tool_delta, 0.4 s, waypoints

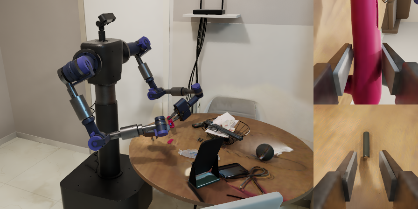R -17 847 1696, -11 71 70, 99 -1 16, 25. L 96 812 1888, -73 44 -52, -37 -90 -24, 29. Camera 887, 0 34 94, 100 0 0

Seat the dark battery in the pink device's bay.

R499499526500500501499 L500500500500500500471
